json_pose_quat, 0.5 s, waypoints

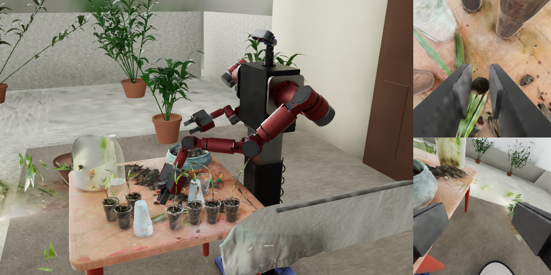R 294 -437 136, 93 0 -36, 11 -95 29, 78. L 638 270 69, 47 8 -88, 13 -99 -2, 19. Camera 945 1678 879, -32 -88 -34, -94 34 0
{"right": {"position": [0.294, -0.437, 0.136], "rotation": [0.090, 0.813, 0.130, 0.560], "gripper": 0.078}, "left": {"position": [0.638, 0.270, 0.069], "rotation": [0.024, -0.967, -0.060, -0.246], "gripper": 0.019}}

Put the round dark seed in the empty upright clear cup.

{"left": {"position": [0.486, 0.203, 0.144], "rotation": [-0.001, -0.984, 0.110, -0.138], "gripper": 0.000}}
